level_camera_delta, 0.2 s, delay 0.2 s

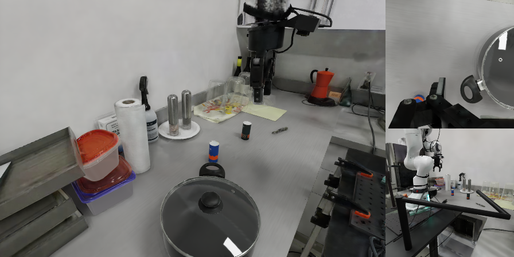R 173 168 467, 10 99 -8, -52 -2 -86, 82. Camera 523, 0 48 88, 100 -1 0

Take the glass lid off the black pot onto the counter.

R465541462502495504501
